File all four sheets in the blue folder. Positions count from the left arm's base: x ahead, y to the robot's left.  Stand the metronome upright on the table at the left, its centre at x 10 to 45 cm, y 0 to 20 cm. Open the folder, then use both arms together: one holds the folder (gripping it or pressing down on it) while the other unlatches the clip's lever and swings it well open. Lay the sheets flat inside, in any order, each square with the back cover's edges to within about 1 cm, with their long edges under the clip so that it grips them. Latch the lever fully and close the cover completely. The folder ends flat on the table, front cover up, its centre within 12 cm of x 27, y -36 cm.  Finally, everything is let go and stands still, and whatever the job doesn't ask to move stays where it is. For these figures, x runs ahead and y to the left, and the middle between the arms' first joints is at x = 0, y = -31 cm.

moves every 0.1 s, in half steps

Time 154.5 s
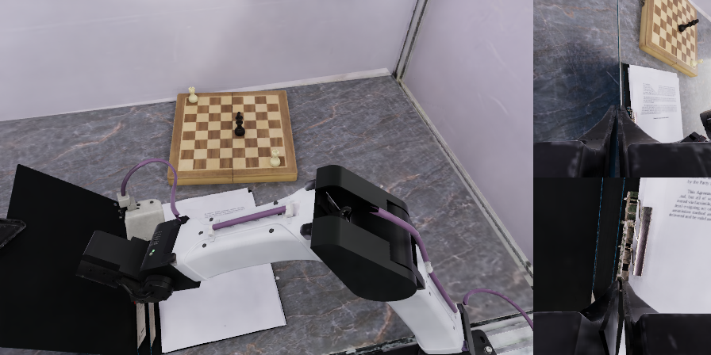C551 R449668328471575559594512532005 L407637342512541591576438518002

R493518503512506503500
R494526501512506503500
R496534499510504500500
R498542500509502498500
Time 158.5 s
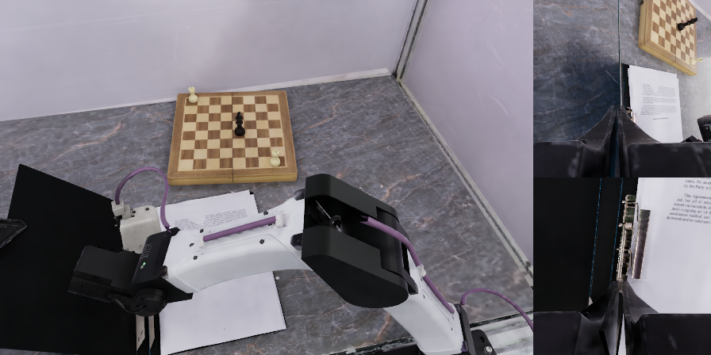C551 R449669327474572565595506530005 L407637341513541590576438517002

R494462499499498506500 L494502501
R497468497499498506500 L495502503
R495472497499498506500 L495500503
R495480497 L495500503
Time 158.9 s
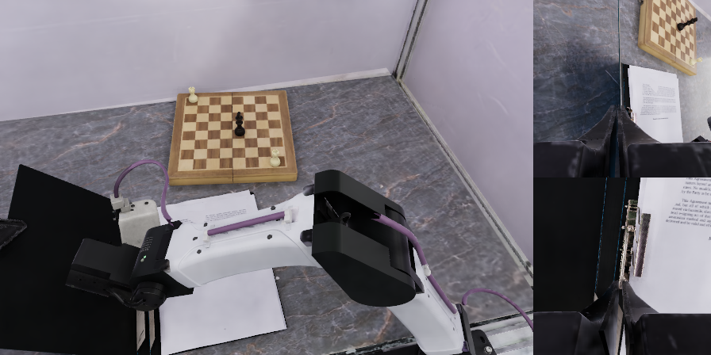C551 R448665328473572564595509530005 L407637341513541590576438517002

R496492499 L493502503
L495500503
R500508500 L495500503
R500506500 L495500503
R500506500 L493500503
R500506500 L495500503
R500506500 L495500503
R500506500 L496500501
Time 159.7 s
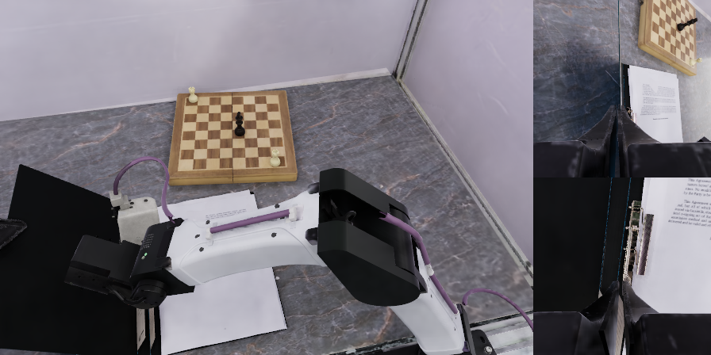C551 R448664327472572564595510531005 L407637341513541590576437518002

R500506500
R500506500
R500506500
R514498503
R529490507500496498500
R574466517 L496504499498496501499
R615436527499494498500 L492508498496494501499
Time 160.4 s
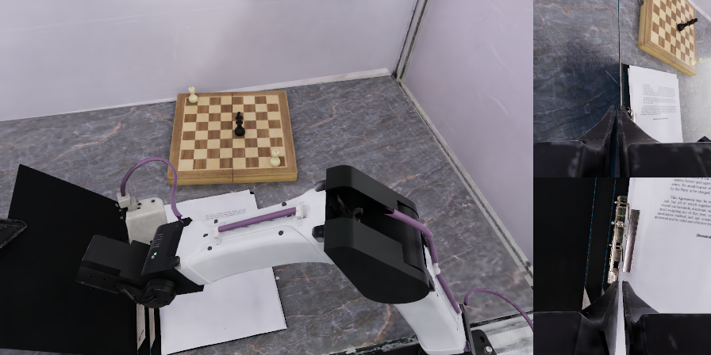C551 R455664328474573563595506532005 L407637341513541590576437518002

R652410536498494500500 L495508495489486512514
R667400539498496501500 L496506493481478520500
R687426534491502496500 L516484492476474540500
R701456528483506486500 L535456490476476552493
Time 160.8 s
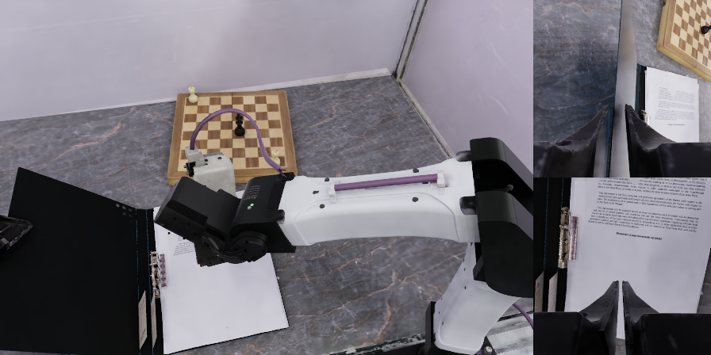C551 R480646336471572563595511530005 L408639342500549587581449528014

R706484524474510478500 L556426497481480563493
R711500519469512474500 L557414501484478570500
R708506516467510474500 L567428505485478573505
R705508511467506476500 L572440509485478574505
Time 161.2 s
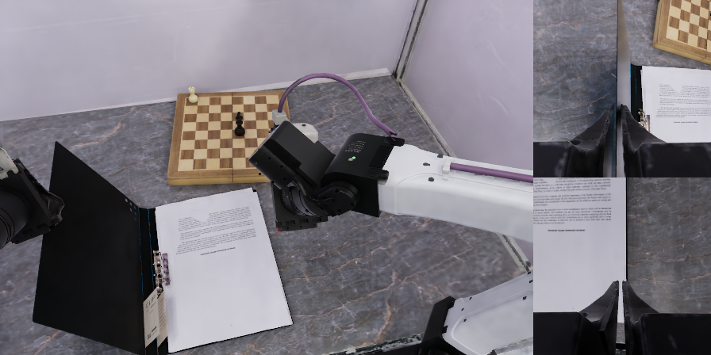C551 R510640345482579559598509517005 L426625345487549586595480525008

R699506512466504478500 L583456513487482575508
R695508509466502480500 L592468519487486575500
R690506512465502482500 L596484518487494573509
R686506513467502484500 L601490517487500573507
